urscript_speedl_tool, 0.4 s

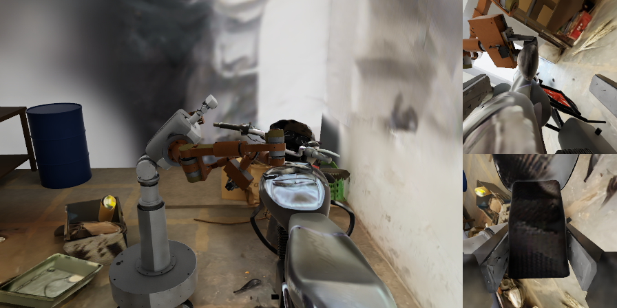R -6 813 1722, -40 82 40, 66 56 -50, 33. L 38 840 1929, -21 3 -98, -46 88 12, 84. Base. Camera 1741, 0 34 94, 100 0 0

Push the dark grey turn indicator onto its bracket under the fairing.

speedl(in_tool([0.072, -0.063, 0.085, -0.08, 0.02, -0.05]), a=5) # right
rq_move(255) # right
speedl(in_tool([0.000, 0.000, -0.001, 0.00, 0.00, 0.00]), a=5) # left
rq_move(1) # left
set_base([0.000, 0.000, 0.006])
